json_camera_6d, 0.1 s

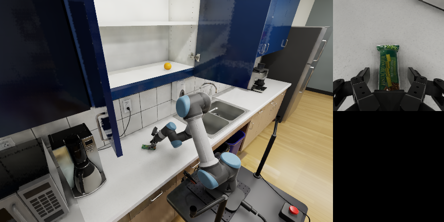R -140 294 1359, -64 62 46, 15 -49 86, 68. Camera 1158, 0 -87 -50
{"arm": {"position": [-0.140, 0.294, 1.359], "rotation": [-0.754, -0.620, -0.216, 0.155, -0.487, 0.859], "gripper": 0.068}}

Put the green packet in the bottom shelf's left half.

{"arm": {"position": [-0.152, 0.305, 1.367], "rotation": [-0.755, -0.620, -0.213, 0.156, -0.486, 0.860], "gripper": 0.068}}
